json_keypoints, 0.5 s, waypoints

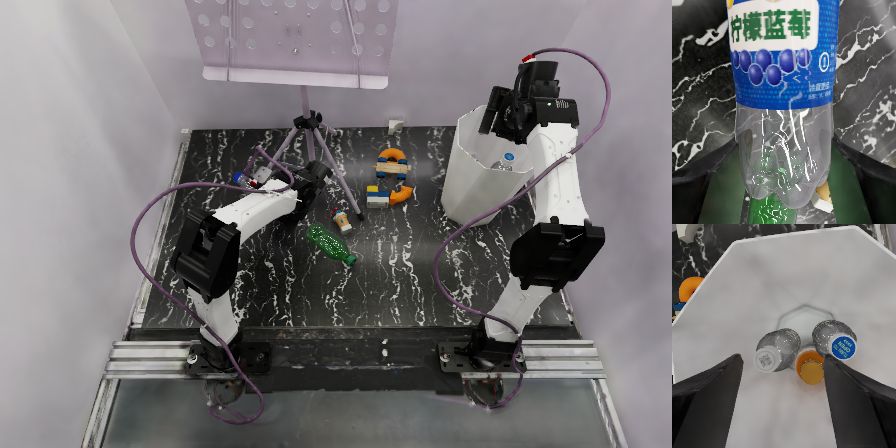R 465 -347 294, 72 -10 -69, -24 -96 -12, 66. L 370 160 99, 49 40 -77, 81 -54 23, 57. Camera -182 25 950, 51 2 -86, 0 -100 -2
{"right": {"points": [378.9, -335.1, 377.2, 475.5, -305.9, 299.4, 454.5, -388.3, 289.5]}, "left": {"points": [311.2, 111.9, 192.3, 400.8, 139.6, 108.2, 338.3, 181.0, 90.5]}}

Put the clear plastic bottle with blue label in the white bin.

{"right": {"points": [314.1, -334.2, 470.9, 400.2, -243.1, 447.8, 407.4, -305.2, 389.0]}, "left": {"points": [187.6, 66.4, 265.7, 285.7, 28.1, 205.5, 285.7, 61.9, 194.5]}}
